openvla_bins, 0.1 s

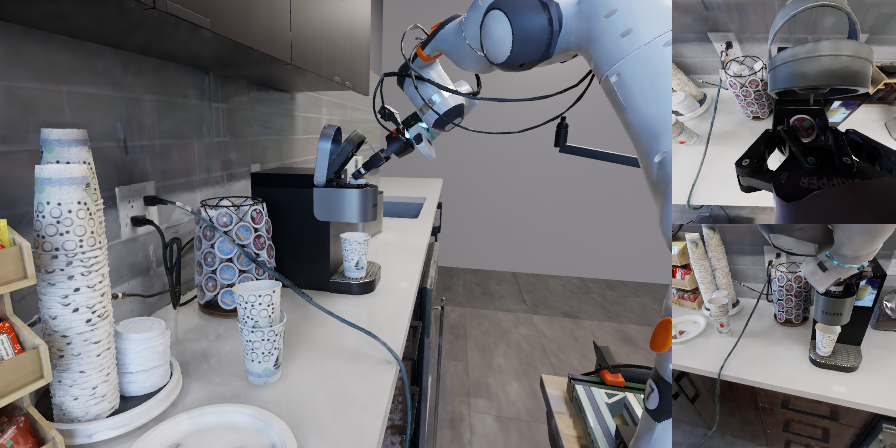R 60 -133 1147, -77 54 33, 25 -21 95, 50. Camera 438, 0 -98 -21

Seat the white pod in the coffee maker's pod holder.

128 128 128 128 128 128 86
